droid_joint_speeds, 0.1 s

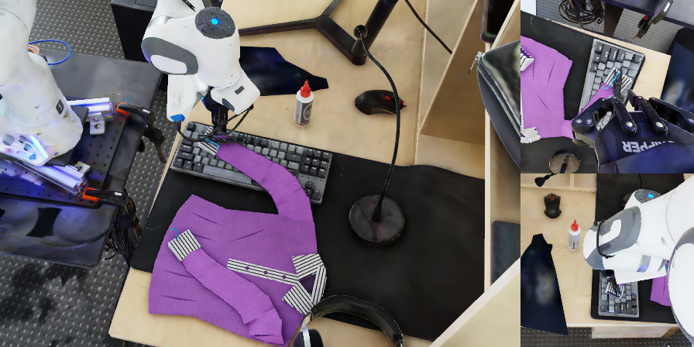R joints 8 2 -4 -154 9 153 -16, 403 38 92, -4 7 -100, -19 98 8, 29. Camera 608 -701 1120, -8 52 -85, 99 16 1

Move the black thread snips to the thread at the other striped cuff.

[-0.07, 0.09, 0.02, 0.08, 0.07, -0.08, -0.09, 0.68]
